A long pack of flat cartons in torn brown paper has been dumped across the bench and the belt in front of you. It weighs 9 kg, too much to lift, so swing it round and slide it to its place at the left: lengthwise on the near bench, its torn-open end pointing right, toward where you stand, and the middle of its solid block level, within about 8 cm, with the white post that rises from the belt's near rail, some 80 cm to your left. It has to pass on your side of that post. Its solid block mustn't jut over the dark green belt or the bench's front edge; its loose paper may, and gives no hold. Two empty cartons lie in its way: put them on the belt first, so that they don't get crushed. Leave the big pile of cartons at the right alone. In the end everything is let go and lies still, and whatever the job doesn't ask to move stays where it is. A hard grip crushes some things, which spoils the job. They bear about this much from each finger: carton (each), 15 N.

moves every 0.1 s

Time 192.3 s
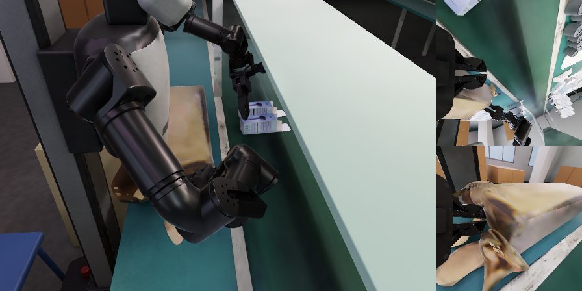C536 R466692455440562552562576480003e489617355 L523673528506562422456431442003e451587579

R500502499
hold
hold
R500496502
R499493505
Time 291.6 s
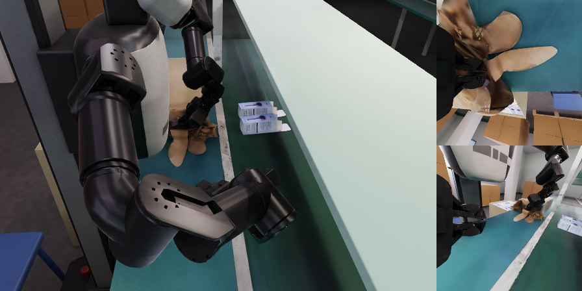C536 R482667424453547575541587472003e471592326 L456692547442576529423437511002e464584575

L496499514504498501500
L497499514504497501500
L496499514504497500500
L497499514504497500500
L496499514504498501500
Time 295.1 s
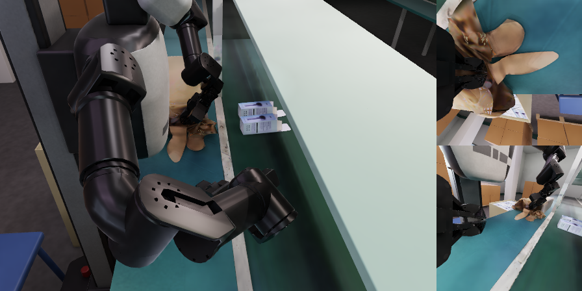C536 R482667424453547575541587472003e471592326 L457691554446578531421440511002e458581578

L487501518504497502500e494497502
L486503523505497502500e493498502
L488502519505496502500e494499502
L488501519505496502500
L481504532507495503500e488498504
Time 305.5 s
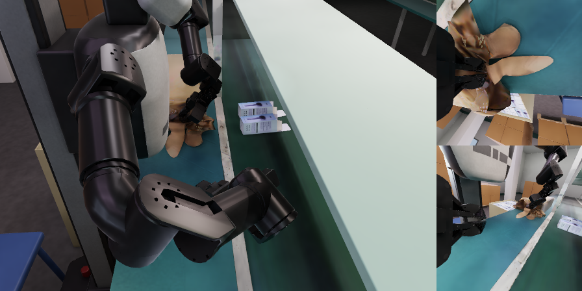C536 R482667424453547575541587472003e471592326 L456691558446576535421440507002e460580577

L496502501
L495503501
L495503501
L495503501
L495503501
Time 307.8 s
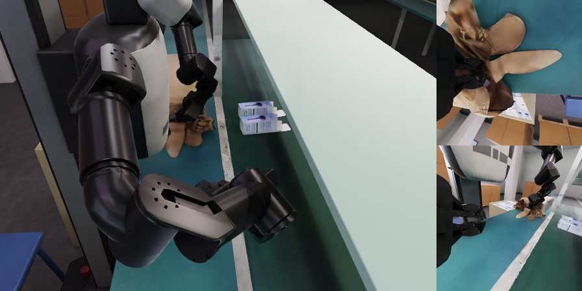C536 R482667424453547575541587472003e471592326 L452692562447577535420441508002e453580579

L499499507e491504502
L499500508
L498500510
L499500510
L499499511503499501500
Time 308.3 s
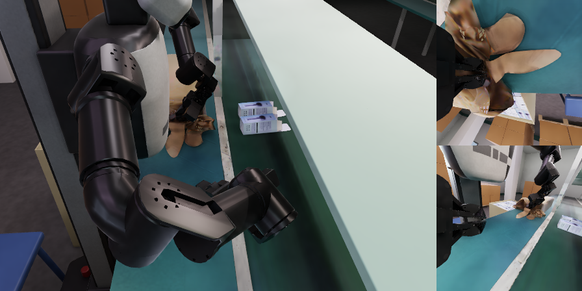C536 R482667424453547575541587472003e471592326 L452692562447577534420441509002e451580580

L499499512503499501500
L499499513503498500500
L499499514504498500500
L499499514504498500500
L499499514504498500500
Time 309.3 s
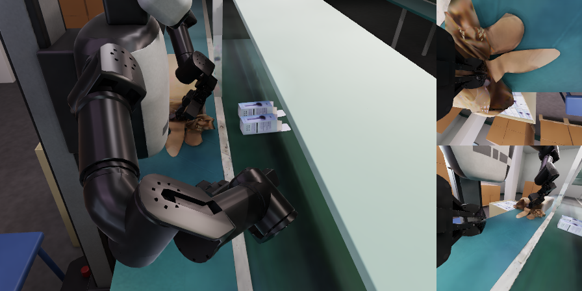C536 R482667424453547575541587472003e471592326 L452692564447577534420441510001e448580581

L500498516504498500505e492503501
L501498515504498500505e491503501
L501498515505497500505
L502497519505498500500e489503501
L500499517504498500500e489504501
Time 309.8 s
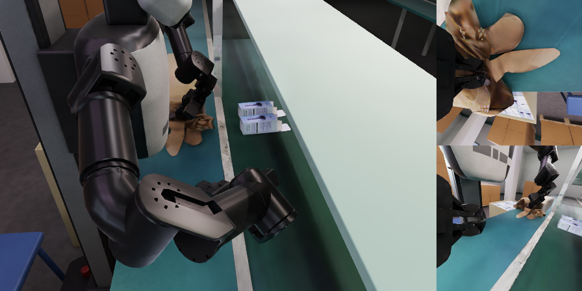C536 R482667424453547575541587472003e471592326 L452692565447577534420441510001e445581581

L499501516504497500500
L500501515504498500500
L501500516504498500500
L502499516504498500500
L502498517505498499500
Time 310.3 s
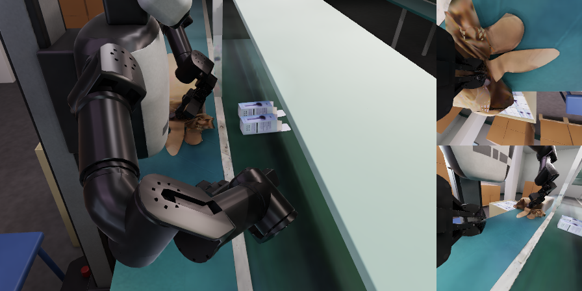C536 R482667424453547575541587472003e471592326 L451692565446577533420440510002e443581581

L502498517505498499500
L503498520505499499500e492502501
L501500518505498500500
L502499520505499500500e494502500
L502499518504498499500e491503500
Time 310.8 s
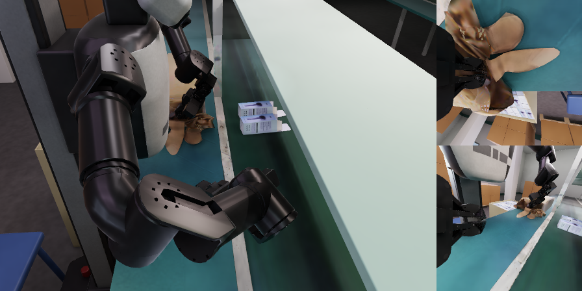C536 R482667424453547575541587472003e471592326 L451691566446577534420440510002e442581581

L502499518505498499500
L503499516505498500500
L503499517505498500500
L503499517504499499500e493502500
L503499517504499499500e491503500
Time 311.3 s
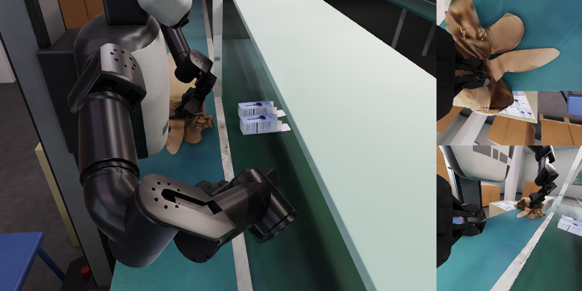C536 R482667424453547575541587472003e471592326 L451691567446577534420440510002e439582582

L502500518505498499500
L504499521505499499500e492502500
L502499518505498499500
L502499518505498499500
L503499516505498500500
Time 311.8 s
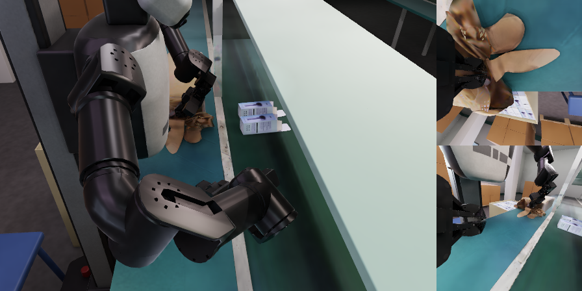C536 R482667424453547575541587472003e471592326 L451691569447577534420441510002e437582582

L503499515504498500500
L504498515504499499500e498501500
L504498515505499499500
L500500500500500500500
L500500500
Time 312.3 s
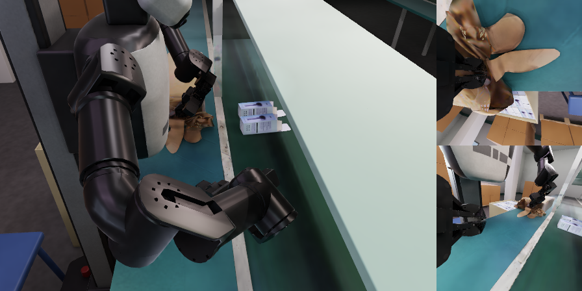C536 R482667424453547575541587472003e471592326 L451691569446577534420440510002e437582582

L501500500
hold
hold
hold
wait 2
L500496496
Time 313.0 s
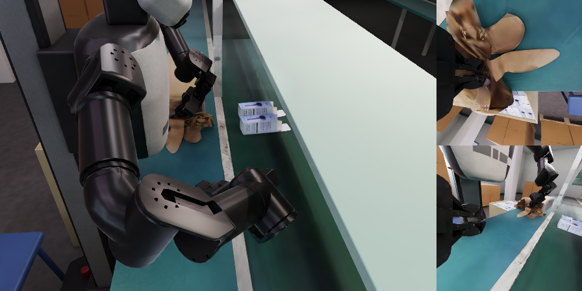C536 R482667424453547575541587472003e471592326 L451691569446577534420440509003e437582582

L500492492
L501490488
L501493492
L501493493
L501490492
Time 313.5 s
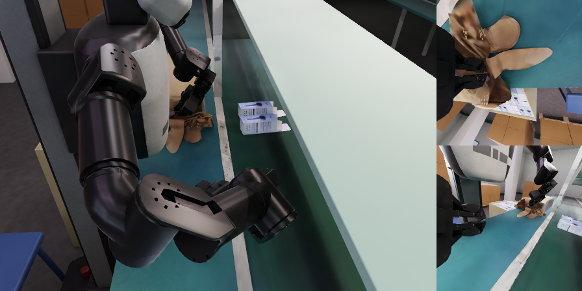C536 R482667424453547575541587472003e471592326 L451687565446577534421440509003e436583582

L502488490
L502488490
L501489489
L501490490e502499500
L501489492
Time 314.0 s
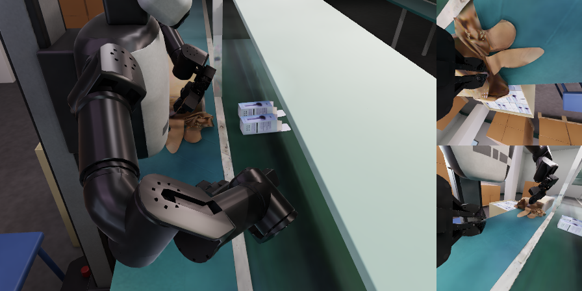C536 R482667424453547575541587472003e471592326 L451681561446577534420440509003e434583582

L500487493
L500487493
L500489493
L500492496
L500490495
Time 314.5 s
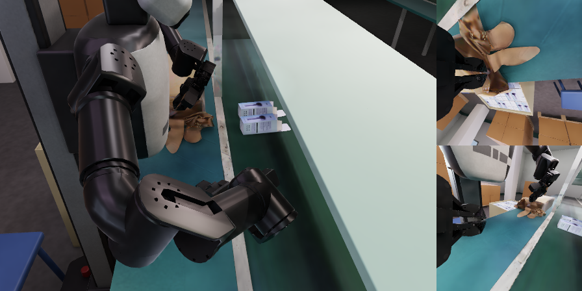C536 R482667424453547575541587472003e471592326 L451676558447578534420441510003e433581582

L500487494
L499488495
R500500500500501500537 L500488497502500501537
R500500500500501500537 L500487497502500501537
R500500500500500500529 L500486497502501501528
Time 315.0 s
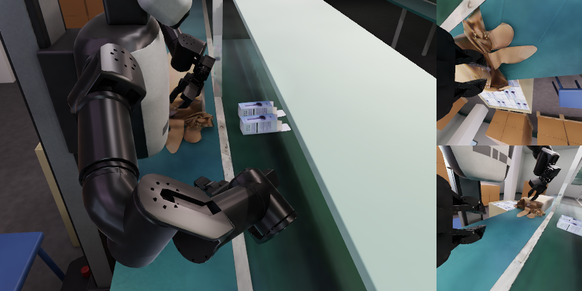C536 R482667424454547575541587471033e471592326 L451670556447578533420441510033e435577582

R500500501500500500512 L500488497502501501511
L500489498
L500490498
L500491498
L500492498
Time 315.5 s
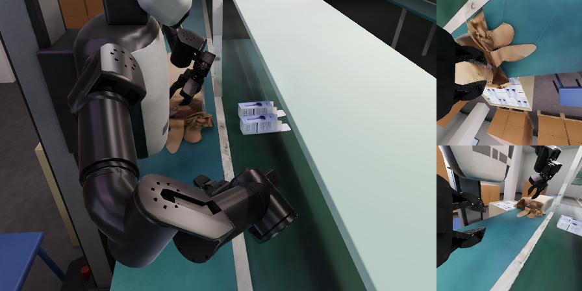C536 R482667424454547575541587471040e471592326 L451666555446577534420441509039e438572582

L500493499
L500494499
R500500500500500500540 L500494499500500500540
R500500500500500500540 L500494499500500500540
R500500500500500500540 L501495500500500500540
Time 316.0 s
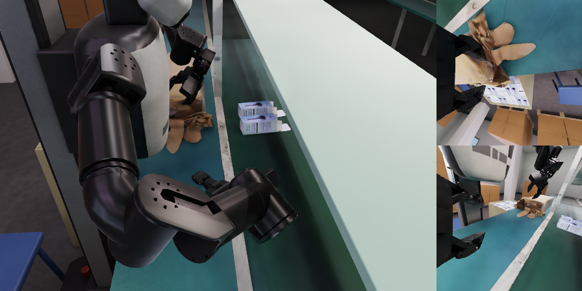C536 R482667424454547575541587471071e471592326 L450663554446577534420440509072e439569582

R500500500500500500527 L501495500500500500525e509486498
R500500500500500500515 L501495500500501499514e511483498
R500500500500500500507 L501495501501501500506
L500495500
L500496500e508487498
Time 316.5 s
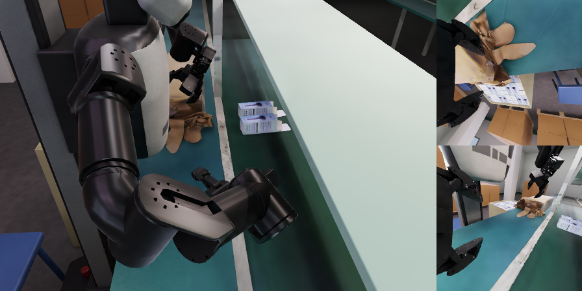C536 R482667424454547575541587471092e471592326 L451661554446577534420440509092e441565581

L500495500e510482497
L501494501
L501495500
L500496500
L501497500e507488497
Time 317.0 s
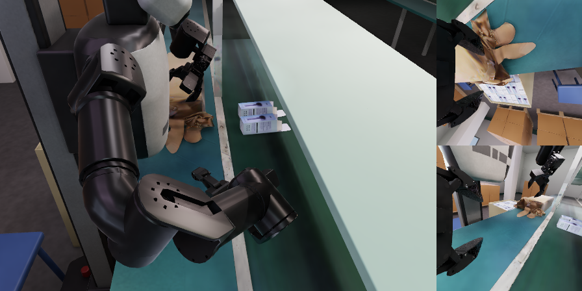C536 R482667424454547575541587471092e471592326 L451659554446577534420440508092e444560580

Le507489497
L501498501
hold
hold
hold
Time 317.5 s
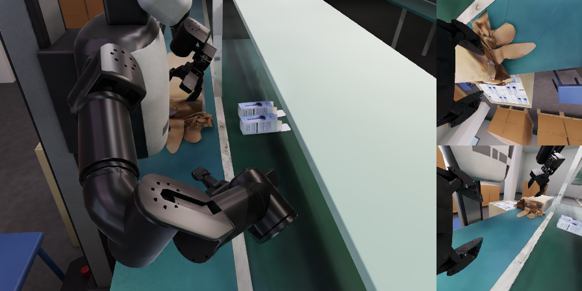C536 R482667424454547575541587471092e471592326 L451659554446577534420440509092e446558580

hold
hold
hold
hold
hold
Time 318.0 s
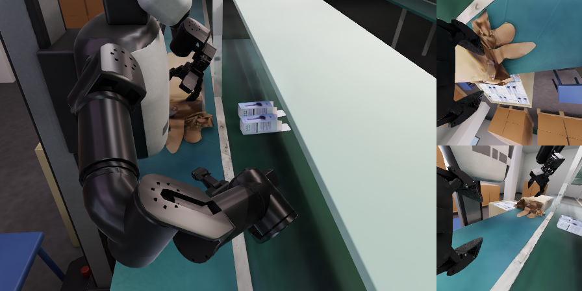C536 R482667424454547575541587471092e471592326 L451659554446577534420440509092e446558580

hold
hold
hold
hold
hold
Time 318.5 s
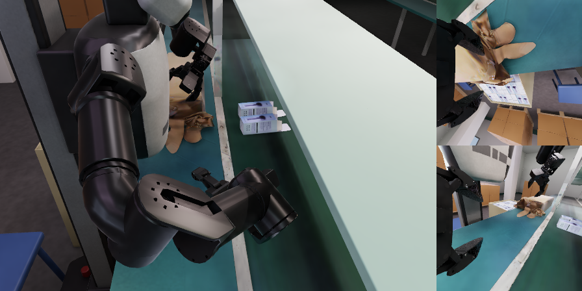C536 R482667424454547575541587471092e471592326 L451659554446577534420440509092e446558580

done
